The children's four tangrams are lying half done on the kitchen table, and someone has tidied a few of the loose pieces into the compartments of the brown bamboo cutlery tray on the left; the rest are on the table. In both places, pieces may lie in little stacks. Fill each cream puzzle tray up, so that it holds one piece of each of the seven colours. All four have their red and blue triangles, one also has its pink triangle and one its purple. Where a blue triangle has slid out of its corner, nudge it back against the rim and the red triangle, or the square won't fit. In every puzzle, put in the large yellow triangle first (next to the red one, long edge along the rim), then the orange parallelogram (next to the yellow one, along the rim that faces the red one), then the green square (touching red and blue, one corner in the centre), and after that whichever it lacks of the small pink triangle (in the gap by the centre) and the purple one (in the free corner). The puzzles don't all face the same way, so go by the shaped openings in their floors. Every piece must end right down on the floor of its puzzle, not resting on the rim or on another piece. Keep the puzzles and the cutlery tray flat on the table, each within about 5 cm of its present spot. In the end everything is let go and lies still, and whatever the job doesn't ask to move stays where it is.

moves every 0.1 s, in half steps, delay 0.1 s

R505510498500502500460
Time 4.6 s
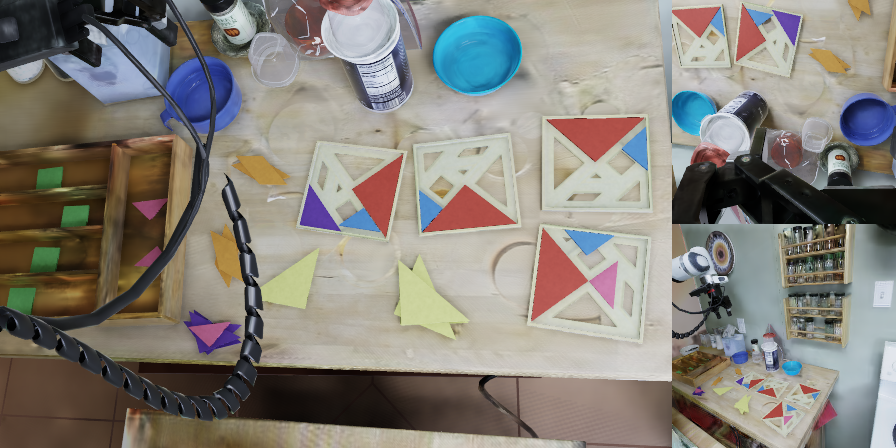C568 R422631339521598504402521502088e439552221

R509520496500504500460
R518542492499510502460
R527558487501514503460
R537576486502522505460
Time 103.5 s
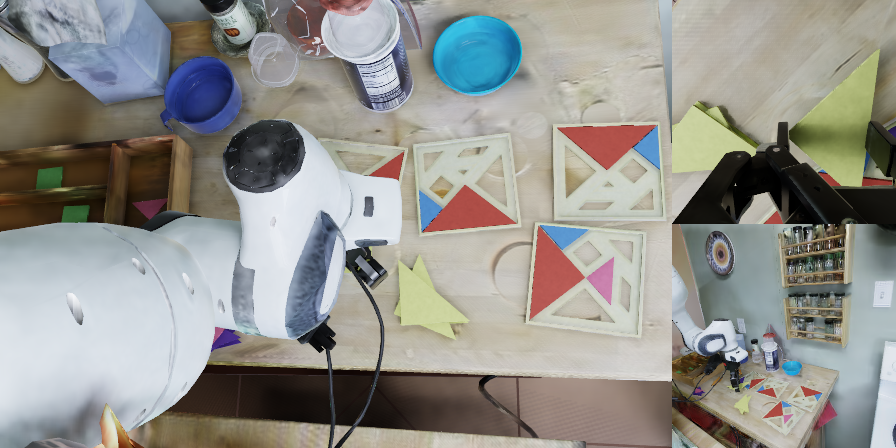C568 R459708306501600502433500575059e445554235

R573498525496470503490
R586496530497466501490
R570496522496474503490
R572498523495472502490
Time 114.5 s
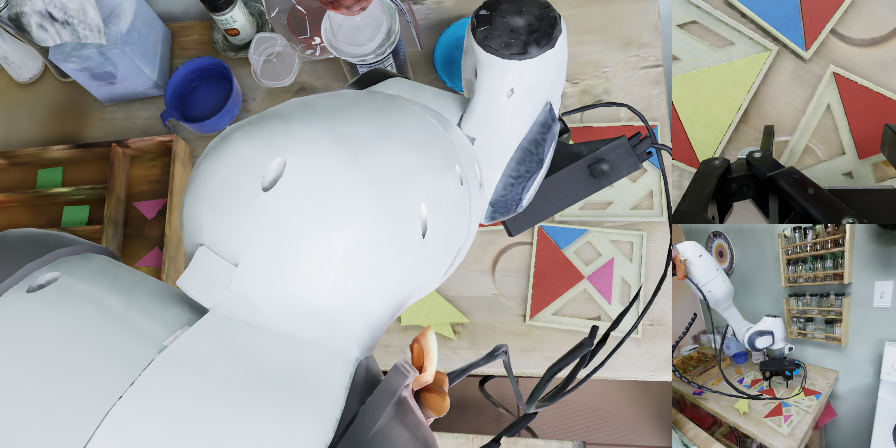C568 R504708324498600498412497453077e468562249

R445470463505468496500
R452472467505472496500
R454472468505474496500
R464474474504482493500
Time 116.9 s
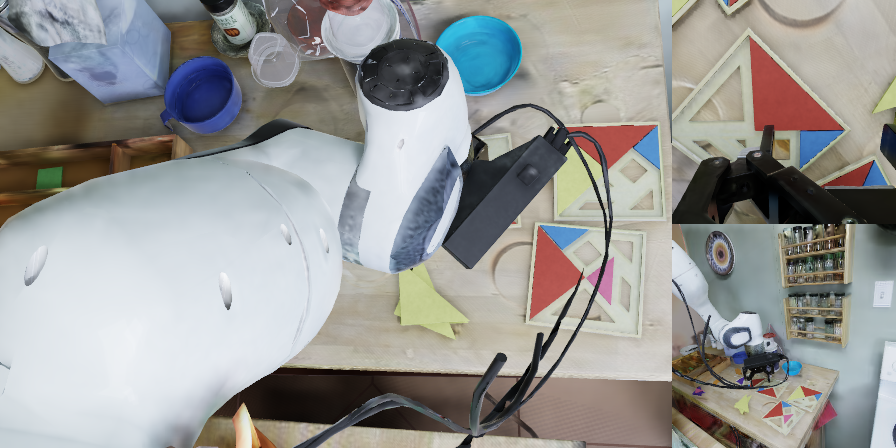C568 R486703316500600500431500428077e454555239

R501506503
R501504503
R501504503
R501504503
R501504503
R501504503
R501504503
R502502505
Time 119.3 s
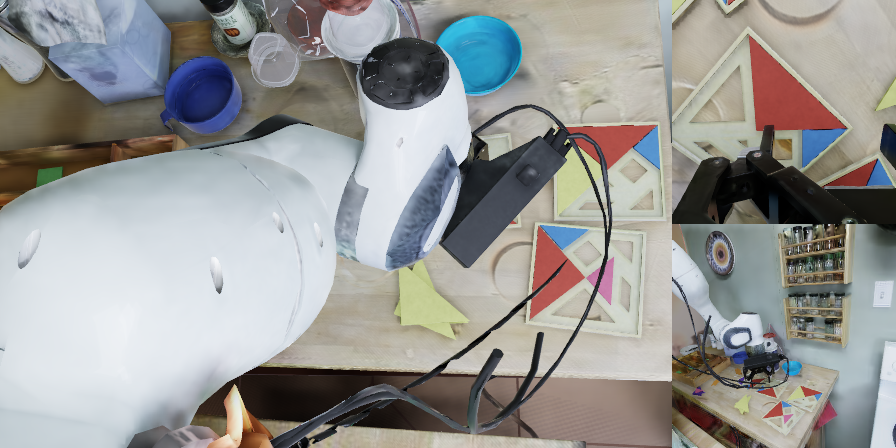C568 R486703316500600500429500429077e452556241

R504498497e353522553
R505494498e333530558
R511488506501496494500e317538558
R519476515504496488500e321542549
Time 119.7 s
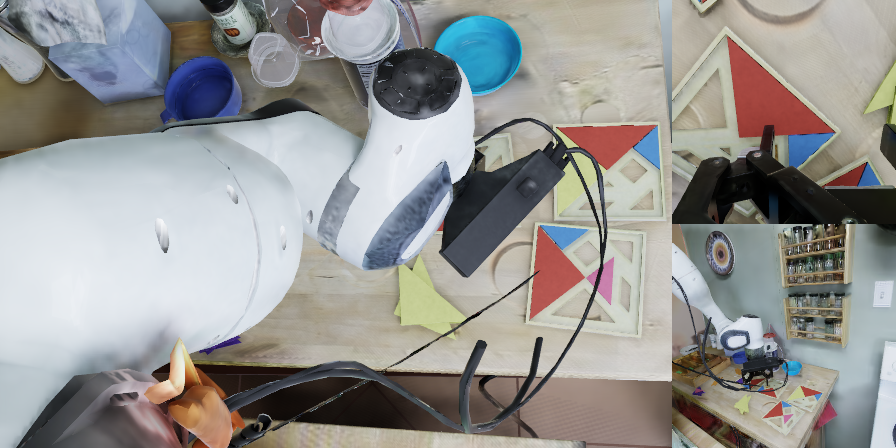C568 R484706314495600499429495430077e445557245

R526470523504494484500
R526474519501494485500
R522480510500496491500
R516484504
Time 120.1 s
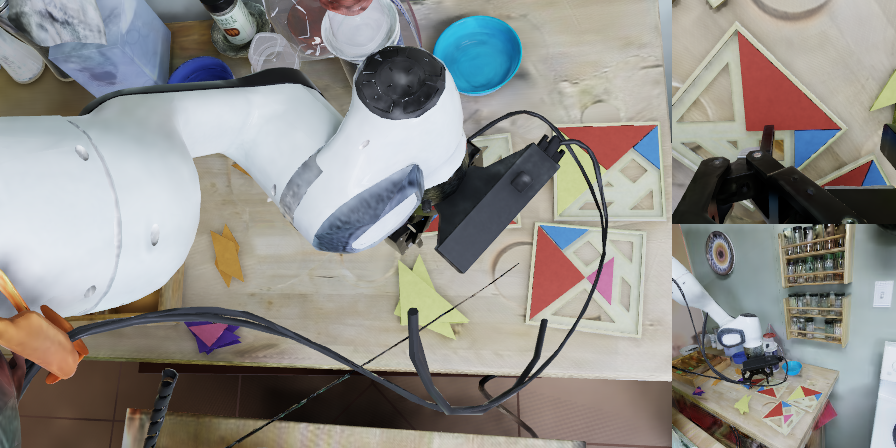C568 R485705316500600500430500429077e427561251

R511484506
R506484506
R502488508
R497492505
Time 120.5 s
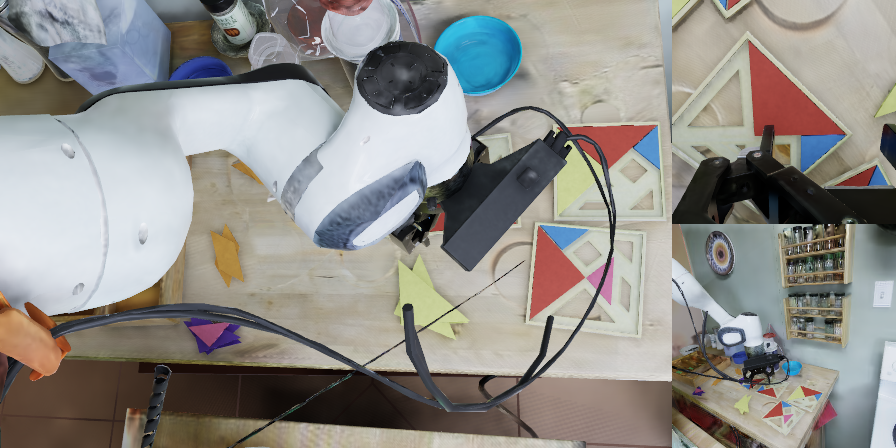C568 R487704316501600500430501428077e425562251

R495498504
R495500502
hold
hold
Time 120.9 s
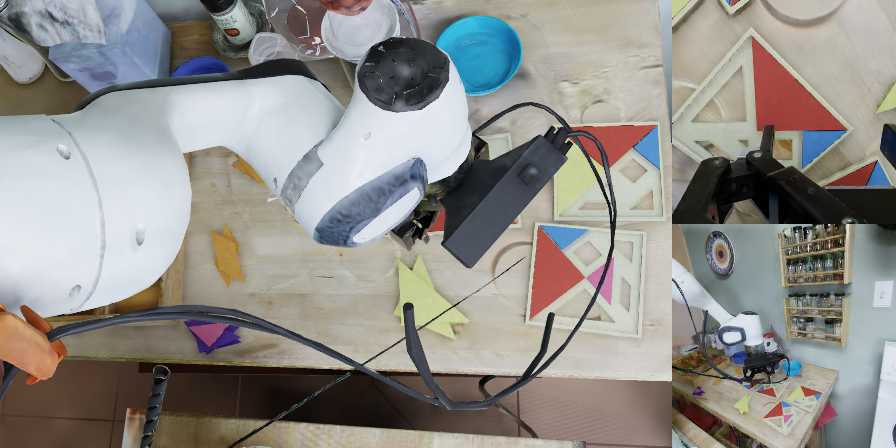C568 R487703316501600500431501428077e424562250

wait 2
R495502488
R492502477
R483504457
R475506437
R467510418
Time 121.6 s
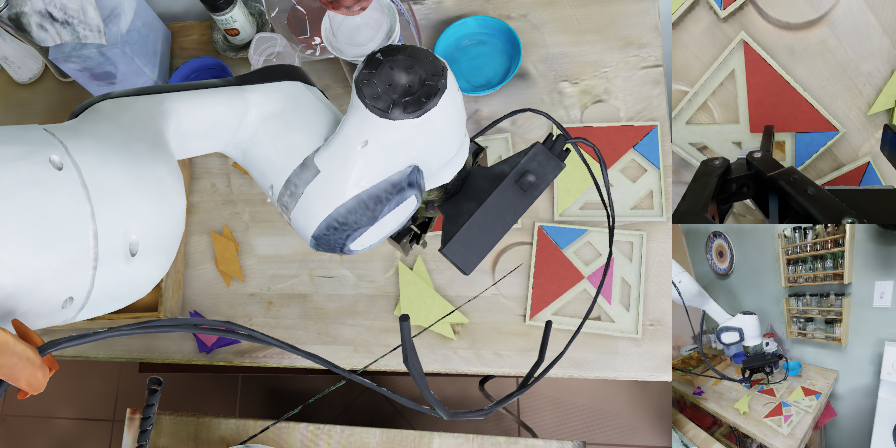C568 R485703313500600500430500428077e424561248

R465512413
R477512429
R489510437499498493500
R499506447500498491500
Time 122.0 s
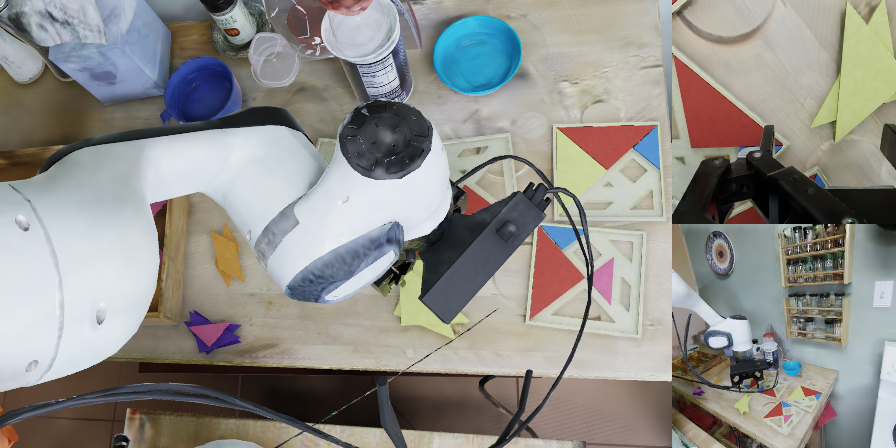C568 R478705302496600500430497429077e421559241

R505504453501498489500
R509500466501498489500
R513500471502500488500
R515498476504500488500
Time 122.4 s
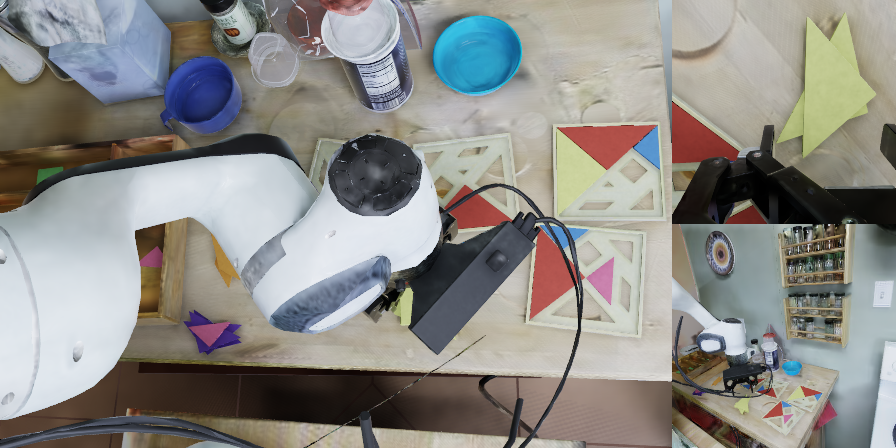C568 R475706296495600499430496428077e418559238

R515498476504500488500e460512485
R516498479504498488500e461514488
R518496483501498489500
R517496482501498489500
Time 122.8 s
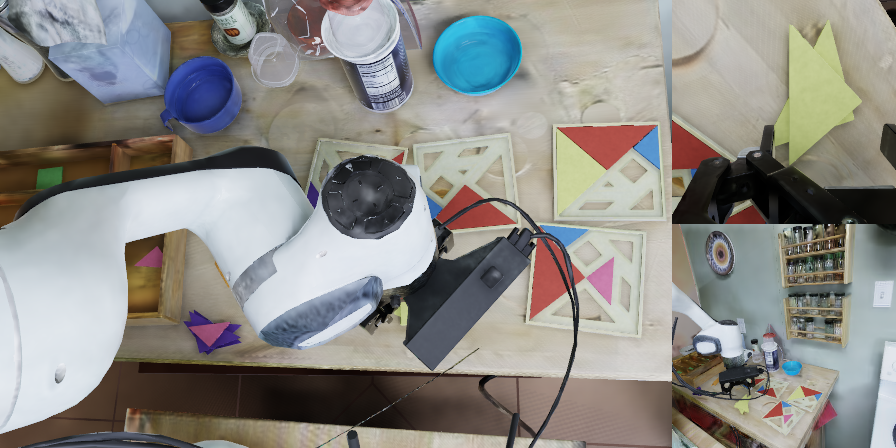C568 R474707293496600500430497429077e415560236

R515498481501500489500
R512498482500500491500
R515496485500500491500
R518494492500498491500
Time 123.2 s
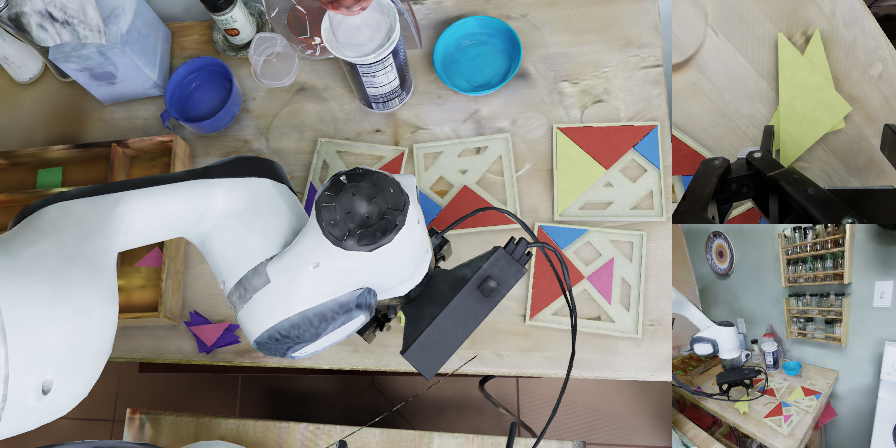C568 R473707290497600499430497429077e413561235

R518492496502500492500
R520492497502500492500
R519494499502500492500
R518494496502500492500
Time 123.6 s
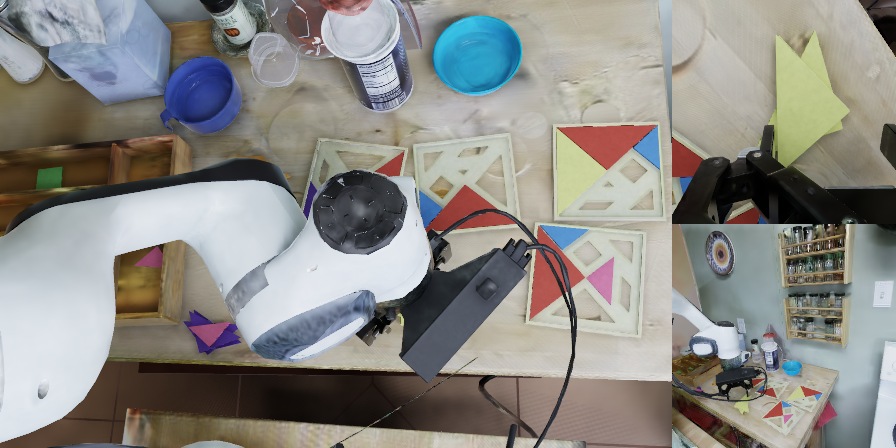C568 R474707290497600499430497428077e413561235

R517494498502498492500
R514496499501498494500
R509498500
R504500500
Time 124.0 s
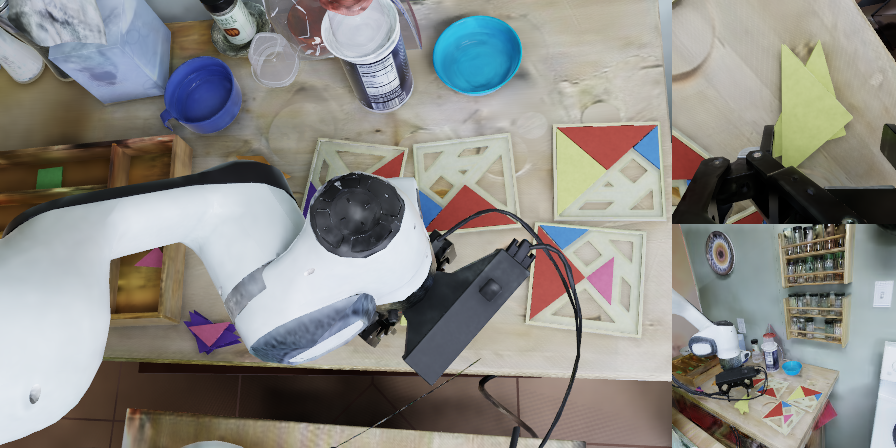C568 R476707290500600500431500428077e411561234

hold
hold
hold
hold
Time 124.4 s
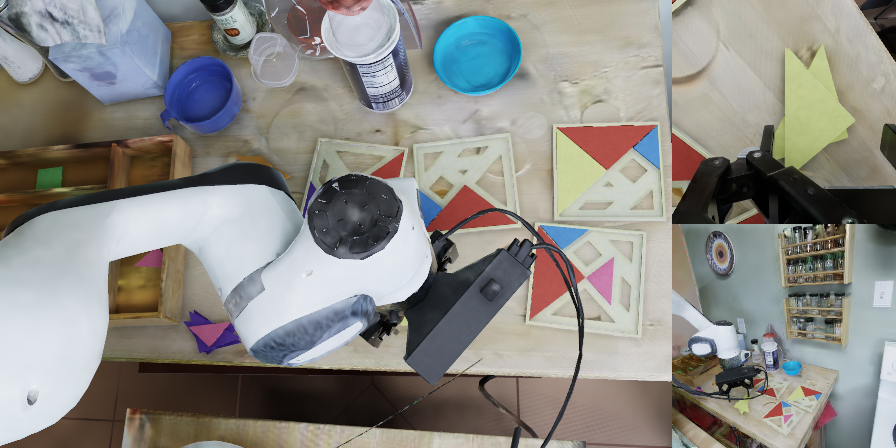C568 R476706290501600500431501428077e411562234

R497508501
R496516503
R496524503
R496530503
R496530503
R495524504e532494529
